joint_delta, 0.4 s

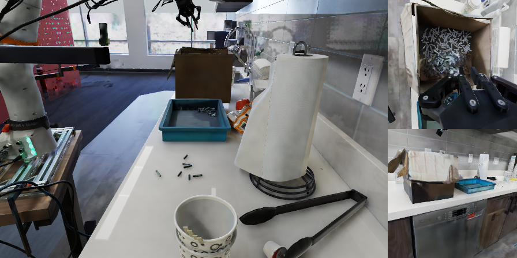R joints 11 18 15 -79 -8 126 132, 715 306 375, 44 18 -88, 88 -30 37, 21. Camera 383 -968 380, 23 89 -39, 97 -25 0

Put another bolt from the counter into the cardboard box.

R490487503487517499481499
